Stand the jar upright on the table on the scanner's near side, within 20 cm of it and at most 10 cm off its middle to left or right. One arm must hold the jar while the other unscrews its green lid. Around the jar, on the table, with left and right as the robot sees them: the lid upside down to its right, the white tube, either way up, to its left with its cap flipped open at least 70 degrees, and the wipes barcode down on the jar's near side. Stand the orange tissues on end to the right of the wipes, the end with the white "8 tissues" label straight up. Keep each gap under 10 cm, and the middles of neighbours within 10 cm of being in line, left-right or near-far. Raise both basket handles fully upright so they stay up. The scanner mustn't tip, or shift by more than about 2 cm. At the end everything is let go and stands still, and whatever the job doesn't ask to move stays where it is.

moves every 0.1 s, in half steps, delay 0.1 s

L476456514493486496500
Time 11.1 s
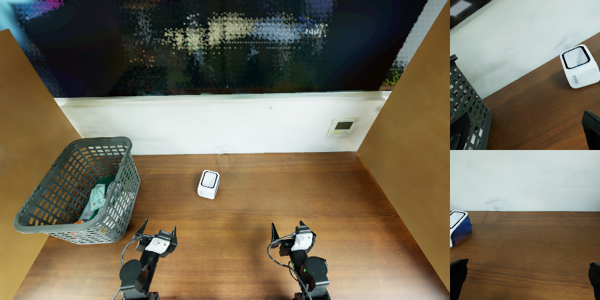C547 R555680326487509599599507512100 L440676324509504599586549490101

L451412529486470490500
L431364542486458488495
L418338545495450488495
L412348548494446484495
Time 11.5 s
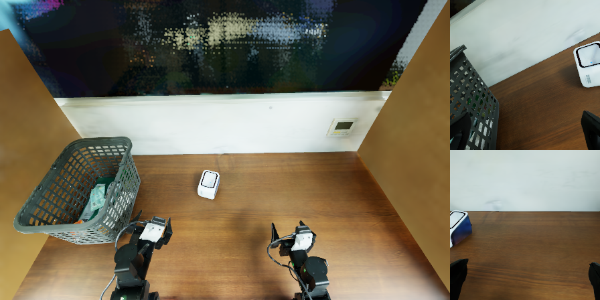C547 R555680326487509599599507512100 L434665329497515599589545495098

L405354548492444482500
L394364551490440473500
L384370551490438465500
L369392551489432454500
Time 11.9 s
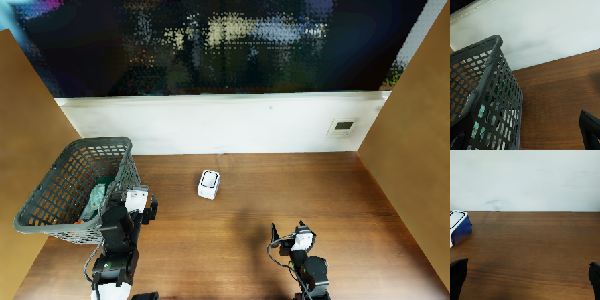C547 R555680326487509599599507512100 L421646338475530592592536514095

L363408550491430446500
L366430548492432442500
L371438546496432443500
L380452544498438450500
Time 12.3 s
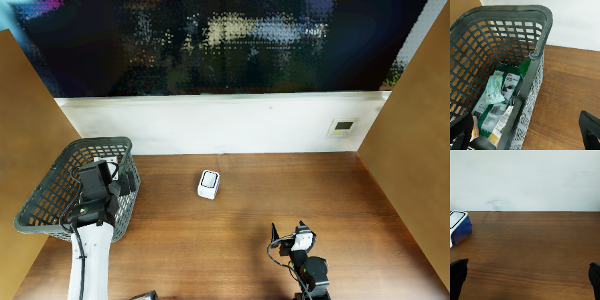C547 R555680326487509599599507512100 L400638348457556571590516541095

L385468545499440454500
L396498544492446465500
L404520546486452474500
L434514531491466487500
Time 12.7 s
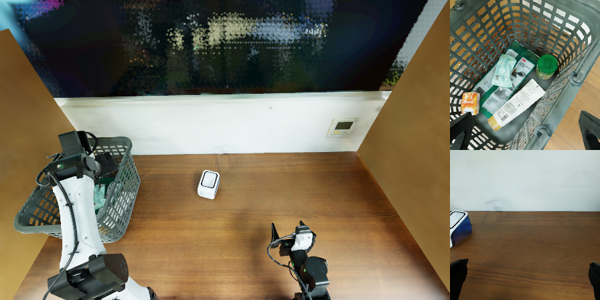C547 R555680326487509599599507512100 L382638355456575549576502565095

L457498516500478498500
L478478498507486504500
L484468492509492506500
L485476492507494506500
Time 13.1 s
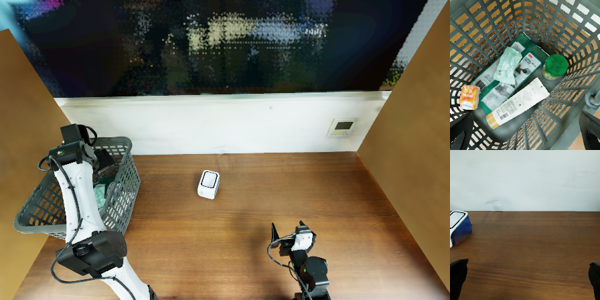C547 R555680326487509599599507512100 L377642359455579541569501572095

L485476492505494505500
L489478493505494503500
L493484496503496503500
L497500497
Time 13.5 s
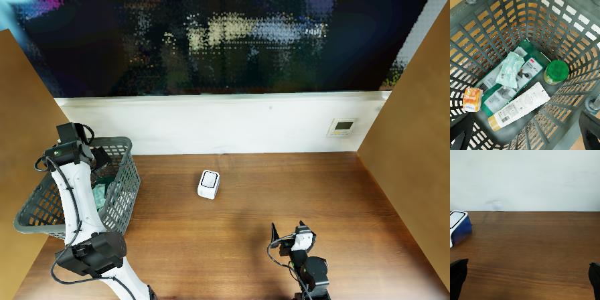C547 R555680326487509599599507512100 L376639358453577542568501574095

hold
hold
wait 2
L470520529509524490493
L440536557517548482493
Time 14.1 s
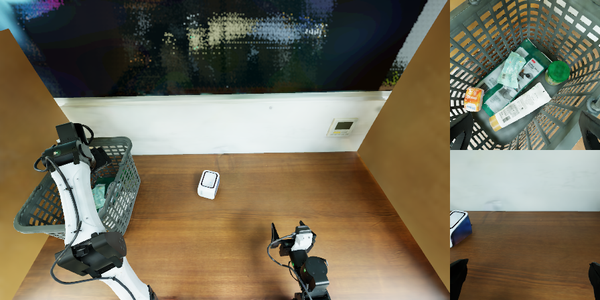C547 R555680326487509599599507512100 L375639358453577543567500574093

L431570586518576478490
L452600607516598479493
L488612621519610488495
L508604622525614500500
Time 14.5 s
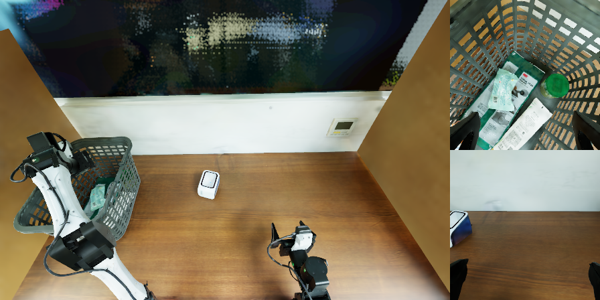C547 R555680326487510599599507512100 L358650367472576559583488554082

L531600613526608511500
L543604608527602517500
L568600598517584521500
L591606589505570520500
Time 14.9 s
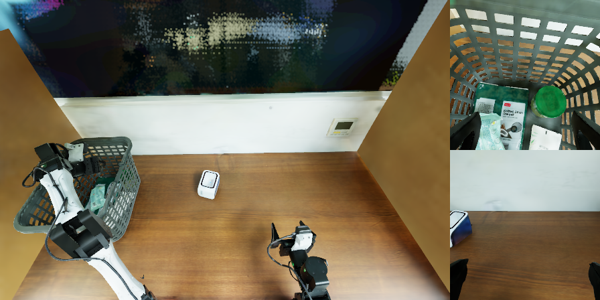C547 R555680326487510599599507512100 L357666384499567574599490510081

L582598566497548514500
L566590548494534507500
L537576524494520500500
L522566512494512499500
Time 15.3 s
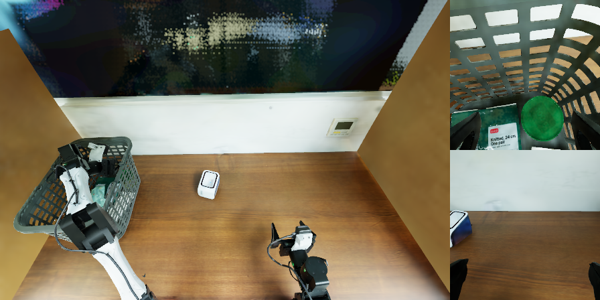C547 R555680326487510599599507512100 L366676394509568573599499489081

L517552506497510497500
L519544505495510497500
L519536505497508495500
L519534507497508495500
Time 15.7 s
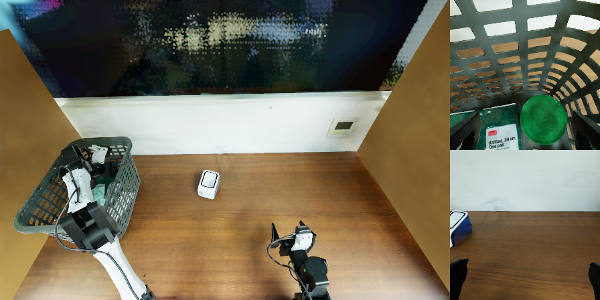C547 R555680326487510599599507512100 L366680394509568573599500487081

L519534505497508495500
L519532505497508495500
L517528504497508495500
L513520505499506496500
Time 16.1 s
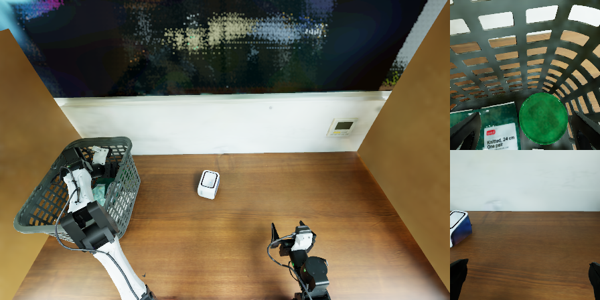C547 R555680326487510599599507512100 L366682394510569572599499486081

L509510504
L508502502
L506498501
L504498501
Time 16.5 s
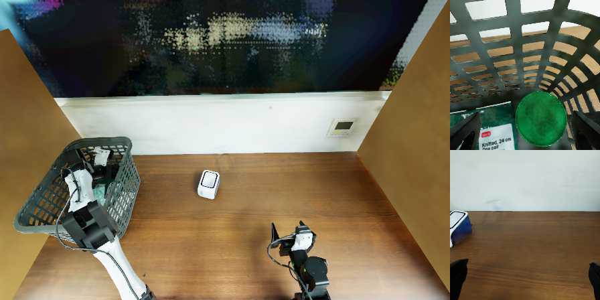C547 R555680326487510599599507512100 L367684394513569571599498485081

hold
L501496502
hold
L501496502
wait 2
L498496500
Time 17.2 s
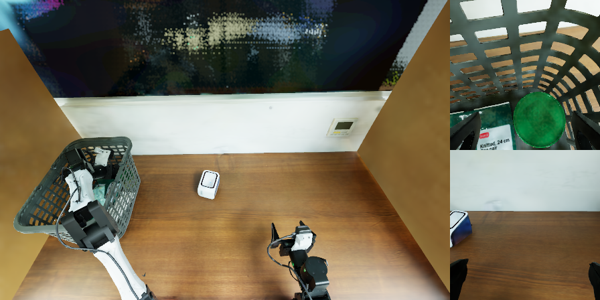C547 R555680326487510599599507512100 L368684394513569571599497484081

L498496500
L508510502489496503510
L519526505478494507510
L520534509475492510506
L514538512477492511500
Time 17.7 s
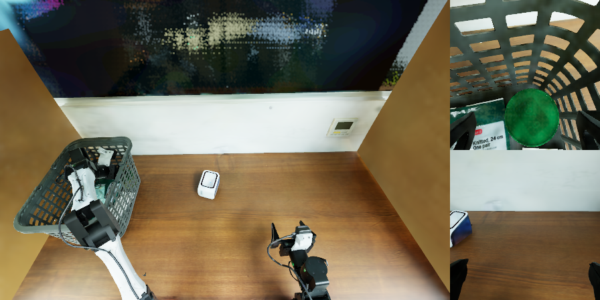C547 R555680326487510599599507512100 L371687394514574566599496484090

L499536506483490510500
L493536502488490507500
L498536501491494504500
L500542498493496502500
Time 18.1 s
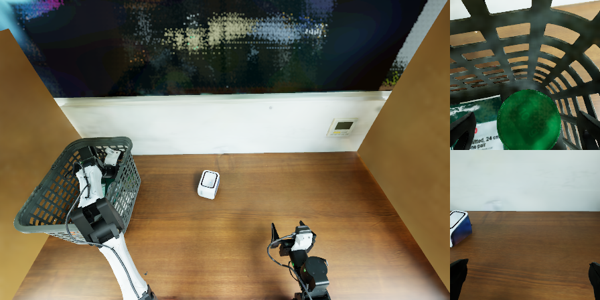C547 R555680326487510599599507512100 L372691396509579561599500486090

L503546497492496498500
L506544493492496498500
L505530495494498499500
L506528493494498499500
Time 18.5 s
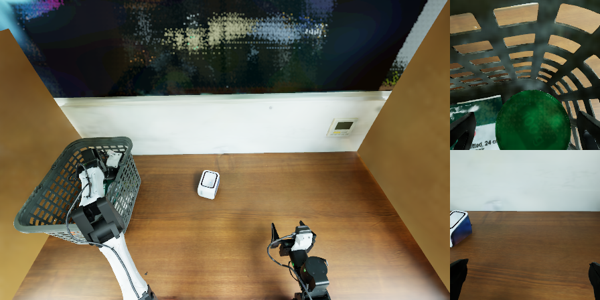C547 R555680326487510599599507512100 L371696396507579560599500487090

L507518496
L507516496
L507510496
L507508496
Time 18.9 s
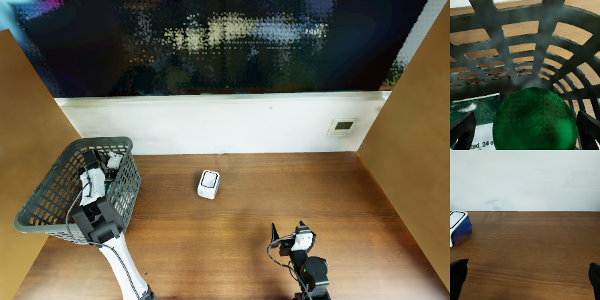C547 R555680326487510599599507512100 L371698396507580560599500488090

L507508496
L507508496
L507504498
L506500500
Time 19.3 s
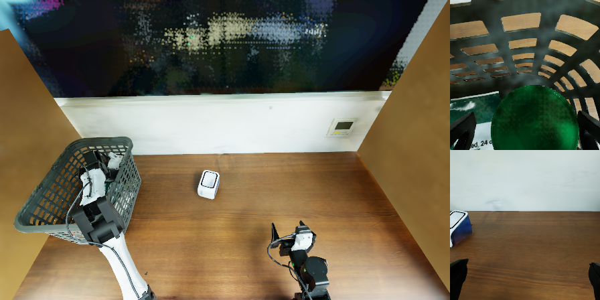C547 R555680326487510599599507512100 L371700395507580559599500488090

L506496501
L506496501
L506496501
L506496501
L506496501
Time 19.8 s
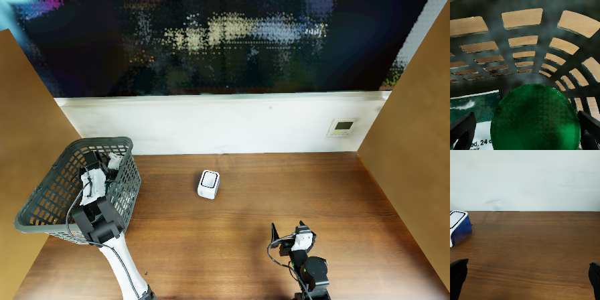C547 R555680326487510599599507512100 L371700395507581558599500489090

L504496501
L504494501
L502494500
L502494500
L502494500
L500494500
L500496500500500500462
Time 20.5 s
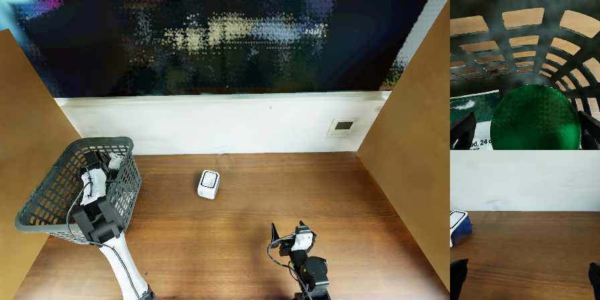C547 R555680326487510599599507512100 L372700395507581558599500488090

L500494500500500500462
L494494500502500500482
L482492497502496500486
L482494497502496500486
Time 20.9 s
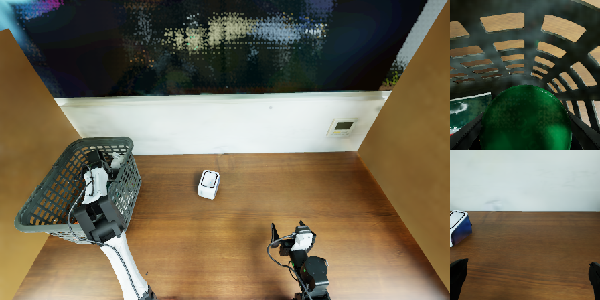C547 R555680326487510599599507512100 L375700396509581557599499487067

L486492498504498501486
L490492499
L490494499
L485492500
L480490499
L475486500
L475486502
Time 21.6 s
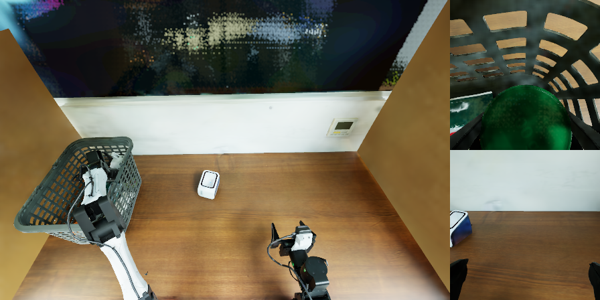C547 R555680326487510599599507512100 L374700395509581558599498487067

L476484504
L479488503
L483464504501500502490
L484440504505500503490
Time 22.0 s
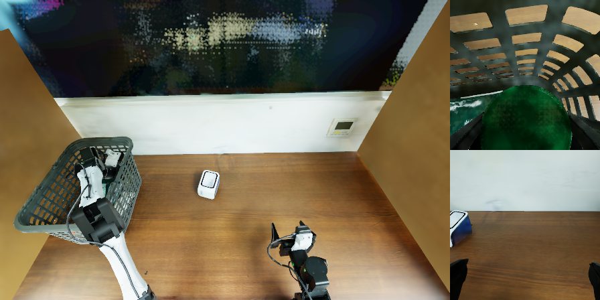C547 R555680326487510599599507512100 L371693395508581559599498488067

L484404492516510508490
L483382479528518513490
L489364464538526522490
L499328454548530531490
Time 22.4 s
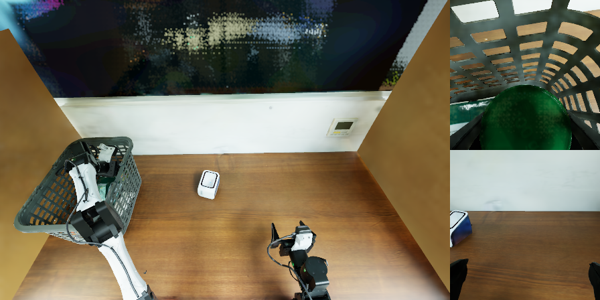C547 R555680326487510599599507512100 L369682394509577564599502485067

L520298455552534538490
L535300459549536541490
L548322465544536544490
L556346467538534545490
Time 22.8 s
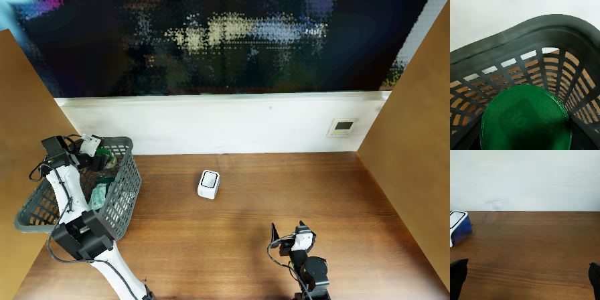C547 R555680326487510599599507512100 L370650387506558582593526475067

L574366461532536543490
L591372457530538545490
L622400457522544543490
L644424454514548541490
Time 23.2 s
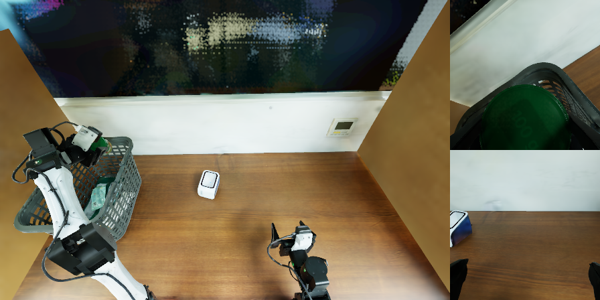C547 R555680326487510599599507512100 L380628380509544589581549468067

L667478462502556533490
L667520466493558529490
L654564471482558520490
L643586474477556517490
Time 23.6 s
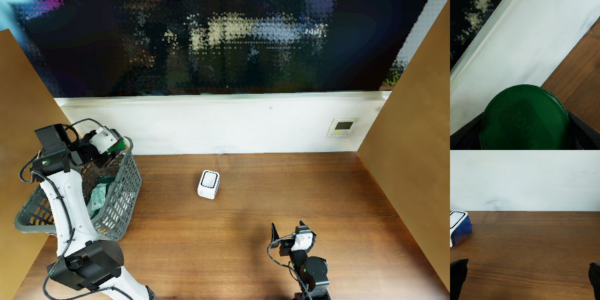C547 R555680326487510599599507512100 L406623373527547584562559448067

R470512513493480496500 L633600474474556514490
R442524526484462492500 L629604471472556512490
R417540533476444488500 L626604468472554512490
R407534532479436486500 L621608469471554509490
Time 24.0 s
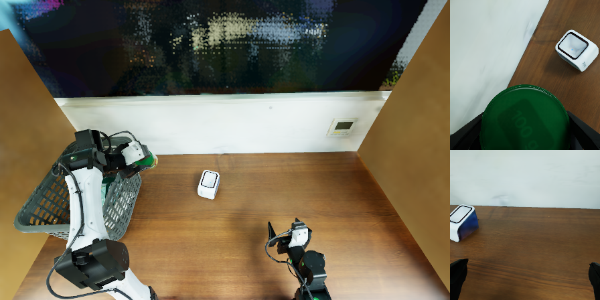C547 R551684329478516596598507521100 L428640368547562563541548422067

R401518533488430489495 L617618470469554509490
R397514532494426492495 L612628473467552508490
R395518531497422495495 L612644475463552509490
R393522531500420498500 L610648472460550511490
